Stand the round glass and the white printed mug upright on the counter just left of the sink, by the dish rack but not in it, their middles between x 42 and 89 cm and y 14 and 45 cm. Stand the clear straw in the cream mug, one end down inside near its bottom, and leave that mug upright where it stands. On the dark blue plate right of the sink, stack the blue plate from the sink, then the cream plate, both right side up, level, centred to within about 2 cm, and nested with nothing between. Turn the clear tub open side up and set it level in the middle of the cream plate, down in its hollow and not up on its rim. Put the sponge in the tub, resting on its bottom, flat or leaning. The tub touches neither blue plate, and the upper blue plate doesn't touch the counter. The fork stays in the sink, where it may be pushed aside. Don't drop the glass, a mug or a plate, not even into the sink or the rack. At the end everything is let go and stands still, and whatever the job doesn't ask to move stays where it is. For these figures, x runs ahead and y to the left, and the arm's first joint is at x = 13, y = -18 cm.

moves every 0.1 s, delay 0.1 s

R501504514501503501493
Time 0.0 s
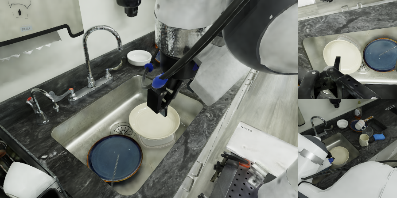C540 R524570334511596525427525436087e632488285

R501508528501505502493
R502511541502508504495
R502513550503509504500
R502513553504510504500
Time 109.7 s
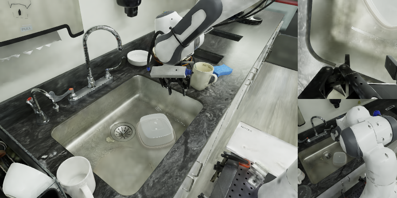C540 R544632418524597494413524544062e582496343

R499518486503528511500
R499518486504528511500
R499519487504529511507
R500519488505529510507
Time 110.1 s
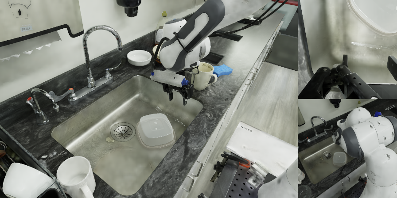C540 R544638411515598491426517566068e583495342

R500520490505529510500
R500520491506529509500
R499520493506527509506
R498518495506525508506
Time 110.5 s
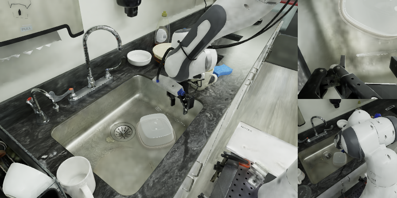C540 R545645406507599492446511583075e583495342

R497516498505521507500
R496510503504515505500
R496509506504513504500
R496509508505512504500
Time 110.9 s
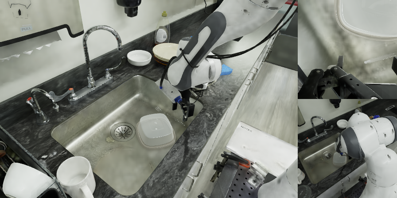C540 R546649403502600493459507591079e583495342

R496511508505512504500
R496512507505512504500
R496513507504512504500
R496513507504511504500
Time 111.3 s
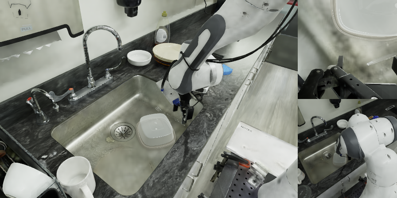C540 R546651401499600495468504595079e582495342

R497511509504509503500
R497508511504507502500
R497506513503505502500
R497504513503504502500
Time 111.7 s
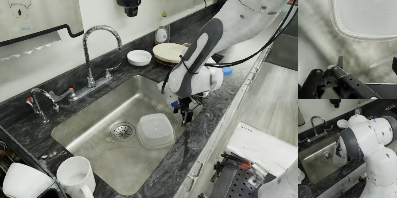C540 R546652400499600496472503596079e581496342

R496504513503503502500
R496504513503503502500
R497504511502503502500
R498504509
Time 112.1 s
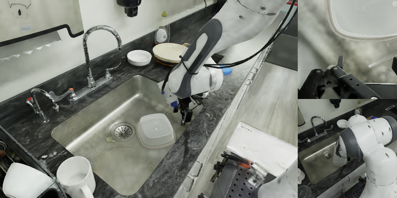C540 R545653402497600498475501597079e581496343

R498502507
R498501505
R498500503
hold
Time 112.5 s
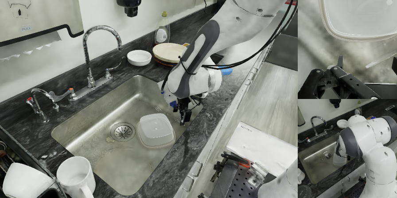C540 R545653404497600499476500597079e580497344

hold
hold
hold
hold
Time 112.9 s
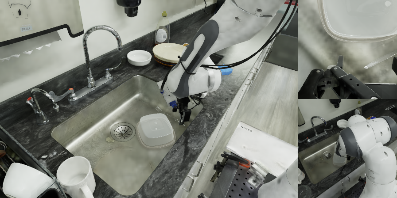C540 R545653404496600499475500597079e580497344

hold
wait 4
R500513500500498500500
R499527502500497500500
R492534502500497499500
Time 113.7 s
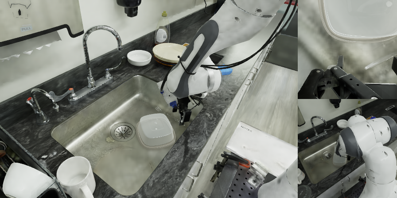C540 R545655403496600498474501597079e579499345

R485537503501497499500
R473529503501495500500
R464519502501493502500
R459510502501490503500
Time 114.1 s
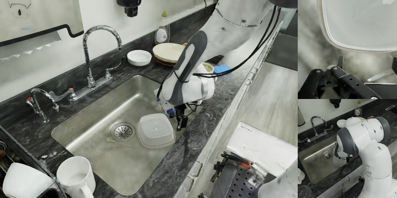C540 R539664402497600497469502595079e575504349

R457504501501487504500
R458502499500486504500
R459502497499485504500
R461503495498485503500
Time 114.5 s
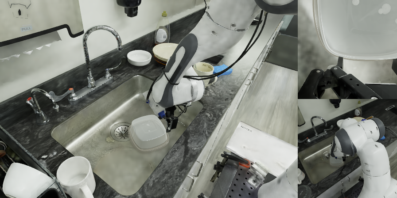C540 R526664401492600497457500590079e572507351

R462504493497485503500
R463504491497485503500
R463505490497484503500
R464505488496484503500
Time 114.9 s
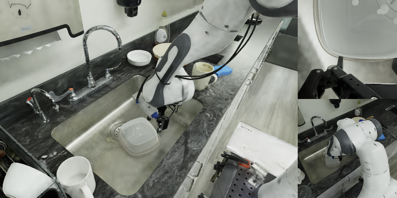C540 R514664398488599493444499583079e570509352

R465505486496484502500
R466505485496484502500
R467505484496483502500
R468505482496483502500
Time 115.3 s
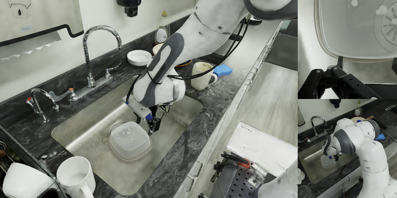C540 R503664392485598487432499574079e568511353

R469505481496483502500
R471505479496485502500
R472505476496486502500
R476506473495490501500
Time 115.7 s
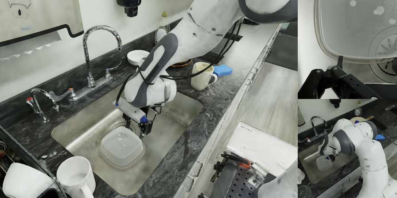C540 R493664385483597481422498563079e567514354

R479506470495494501500
R481506469495496501500
R483505471495498501500
R487505477496499501500
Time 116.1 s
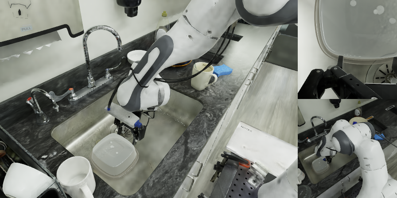C540 R486664376482595476419499558079e565515354

R488504482497500501500
R489504485
R490504487498501500500
R491504488
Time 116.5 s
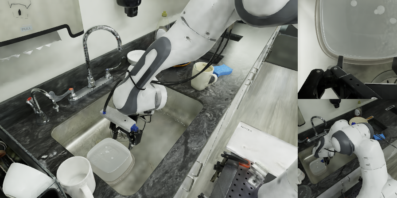C540 R483664371480594473418499558079e564516354

R492505490498501500500
R493505490
R493505490
R493505489
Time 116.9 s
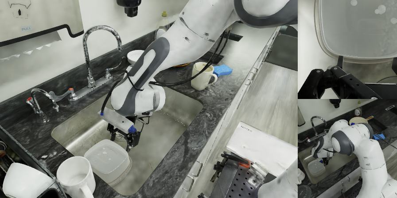C540 R482664369480594472418500558079e564516354

R493505489
R494505491
R494505492
R494505492
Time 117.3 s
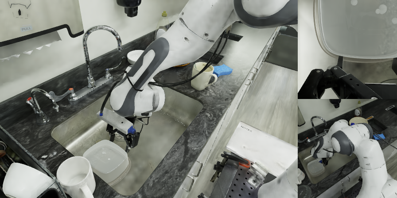C540 R481664368480594472418500558079e563516354

R494505492
R494505492
R494505492
R494505492
R494505492
R494504492
R494504492
R494504492
R494504492
R494504492
R495496493503501497500
R496488495507501495500
R496479495510501493500
R496471495512501491500
R496465493512501491500
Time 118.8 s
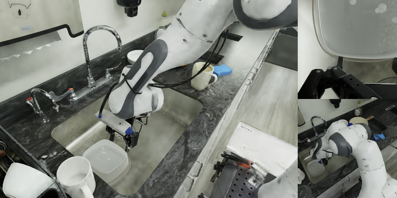C540 R480662370484596478419499558079e562514349

R498462489511501491500
R499462486511501491500
R500464484511501490500
R501466483511501490500
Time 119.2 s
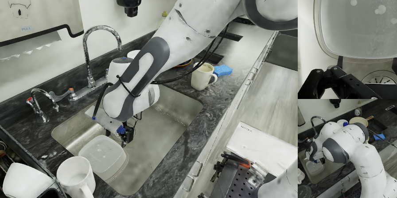C540 R478653369491599489419499558080e560509339

R501469482511501490500
R499471481511500491500
R498474480510500491500
R497476480509500492500
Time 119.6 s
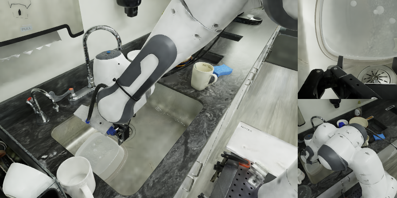C540 R476644365498600499419499559080e561505330

R496478479509500492500
R495481479507500493500
R495483480506500494500
R493485479504500496500
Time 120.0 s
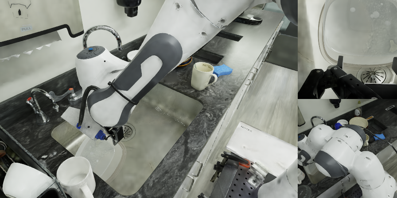C540 R472638360503600505419499559080e561503325

R493487480503500497500
R493490480
R493492480501500498500
R493494481
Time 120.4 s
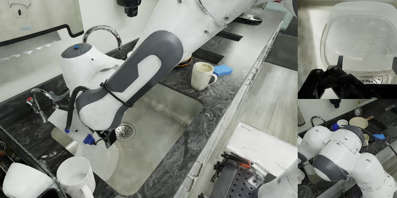C540 R468634352503600505419499558079e561502322

R493495482500501498500
R492498482
R491499483500501498500
R489501484
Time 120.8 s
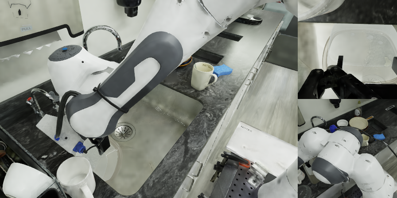C540 R464632345502600505418499558079e560503320

R488502485500501499500
R492490491
R496478498
R501469505500498500500
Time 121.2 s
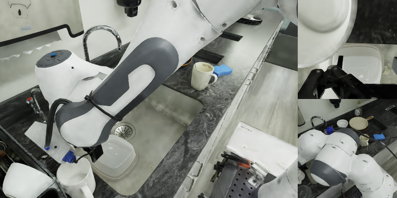C540 R460632340502600504418499557079e559503319

R505463509501493502500
R510468512501486504491
R515475515501480506491
R520484517502476507488
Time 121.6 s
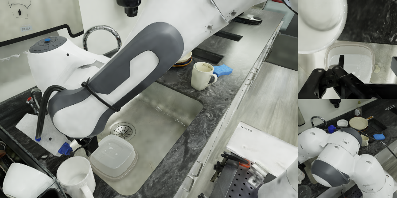C540 R457623341497600505413495548070e562501319

R521491518502474509494
R522494517502473510490
R521494516502473510495
R520493514501473510485
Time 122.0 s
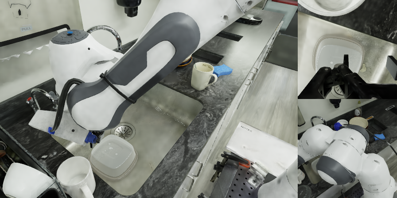C540 R459622345487599504404486524058e567498321

R519493512501473511491
R518493510500473511492
R517495509500473511500
R516496508500474510494
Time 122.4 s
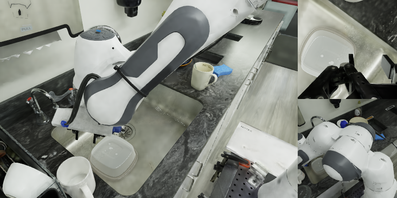C540 R461622347476597497403476498049e571496325

R515496508500474510494
R513497507499473510494
R512497506499473510500
R511499506499473510493
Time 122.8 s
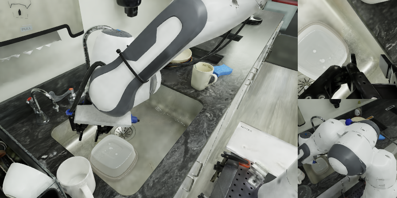C540 R462622347468594486410466474043e574495329

R510501506498473510493
R509504504497473509495
R508506503496473508500
R505506502496473508500
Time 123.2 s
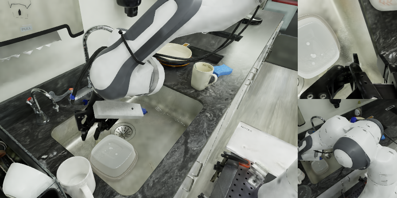C540 R463622347464590474424456453036e576496335

R502505501495473509500
R500504501494473509500
R499504501494473509500
R499503503495481506500
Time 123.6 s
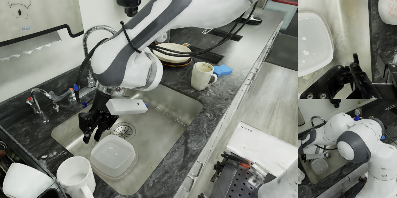C540 R464623346466585460443448437036e576499342

R499502504497488504500
R500501504498494502500
R502500503500496501500
R504500503
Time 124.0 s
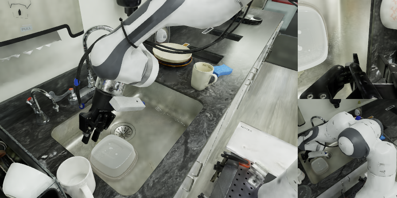C540 R462624346466583455450444434036e575501346

R506500504
R506500505
R505500504
R504500503
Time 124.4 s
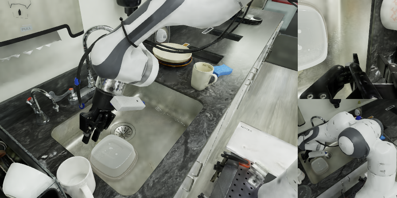C540 R463624347467582454451443433036e575501346

R502500501
hold
hold
hold
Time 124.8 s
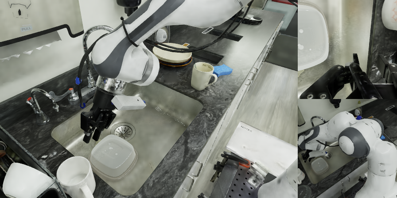C540 R463624347467583454452444433036e576501346

hold
hold
R506505507501508496500
R510510514503516494500
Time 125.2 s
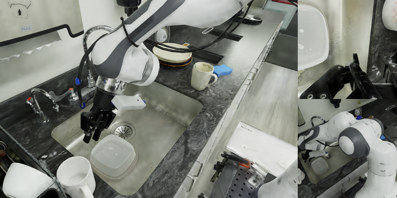C540 R463624347467583454451444433036e576501346

R515516520504523491512
R519520523506526490512
R520521523507527489509
R520519522508527489500
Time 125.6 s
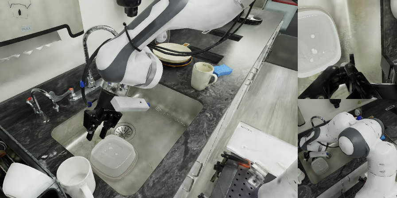C540 R467629353466586463433450446048e575501345

R520518522508527489508
R521517523507527489508
R521517523506528489505
R521517524505528489500
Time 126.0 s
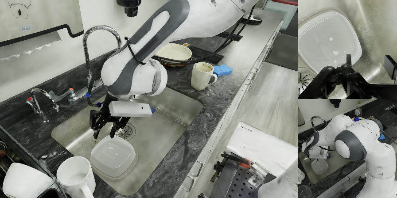C540 R472635360469592475415461464056e573500342

R521517524505528489508
R520516523504527490508
R519516523503527490505
R518517522502527490500
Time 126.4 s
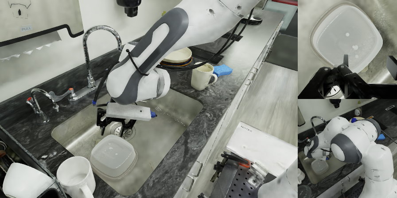C540 R477640367475595484405473487064e571500339

R518518523501527490508
R518520522500527490508
R517522521498527490507
R516523520497527489500
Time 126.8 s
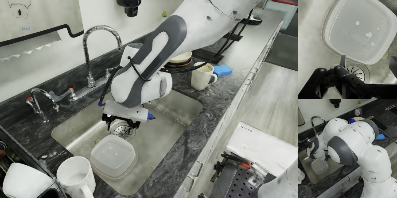C540 R483644374481598490403482514072e568501338

R509517514498519492500
R506516514498517493507
R504515513498516494507
R505515514497516494505
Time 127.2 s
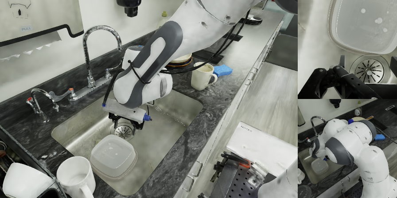C540 R488648378486599490406490533080e566503338

R502513511498512495500
R501512510499510496500
R500511508499509496500
R500511507499509496500
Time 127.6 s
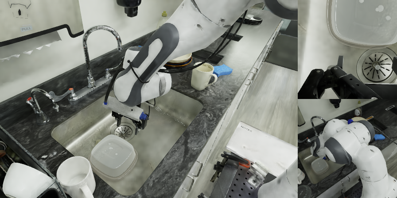C540 R490650381489599489410495544079e565505339

R501511507499509496500
R501511508499509496500
R501511508499509496500
R499509506499507497500
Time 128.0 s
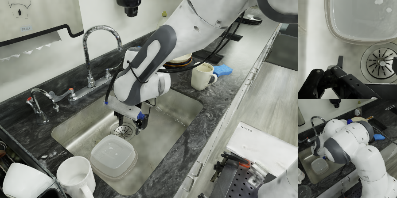C540 R491652383491599488414498551079e564506339

R498507504499504498500
R496506502
R496505501
R496505501
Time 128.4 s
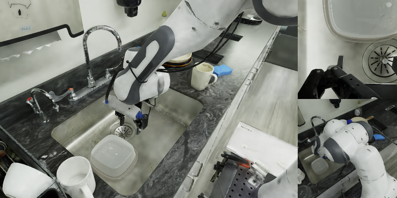C540 R492652383492599488415500553079e563507340

R497505501
R497505501
R497504500
R498502499
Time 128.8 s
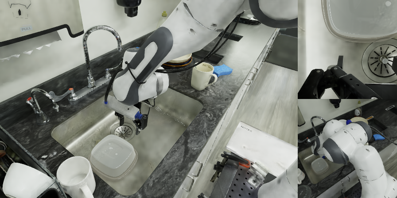C540 R491654384493599488416500554079e562507340

hold
hold
hold
hold
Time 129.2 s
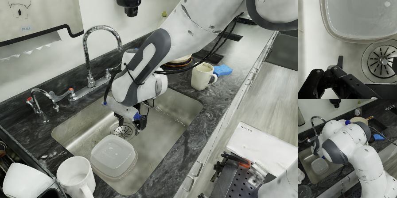C540 R491654384493599488416501554079e561508340

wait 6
R500513499
R500528497
R495535490
R489538484
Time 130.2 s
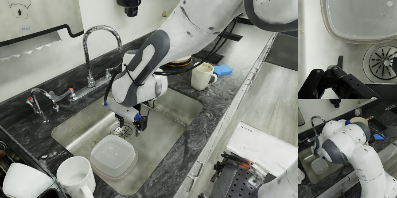C540 R492657382494599486416502555079e560510340

R480530477497502505500
R476520475494504508500
R478511481494504508500
R482506487493503508500
